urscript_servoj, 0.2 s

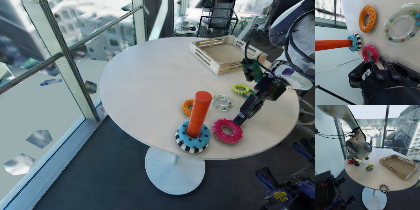R joints 9 20 -11 -137 66 124 119, 442 130 25, -5 71 -70, 6 -69 -72, 31. Camera 291 530 438, 61 -34 -71, -49 -87 0
servoj([0.1547, 0.3461, -0.1891, -2.3886, 1.1600, 2.1664, 2.0801])
rq_move(165)

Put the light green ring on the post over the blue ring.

servoj([0.1118, 0.2998, -0.2420, -2.3682, 1.0631, 2.0953, 2.0187])
rq_move(166)
